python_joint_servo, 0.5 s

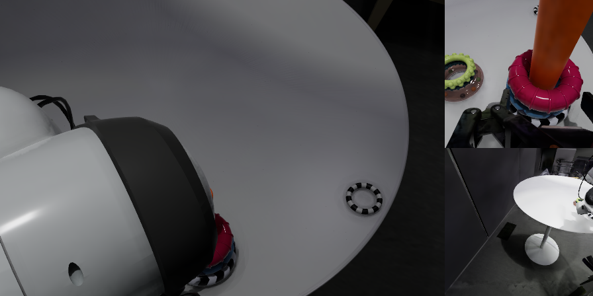R joints 11 23 -3 -138 -78 124 -21, 457 -111 64, 14 -82 -56, -99 -16 -1, 88. Camera 11 -14 950, 55 -19 -81, -33 -94 0
arm.servo_j([0.199, 0.399, -0.058, -2.415, -1.367, 2.171, -0.363])
arm.gripper.move(0.088)

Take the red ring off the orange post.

arm.servo_j([0.180, 0.400, -0.045, -2.415, -1.371, 2.177, -0.371])
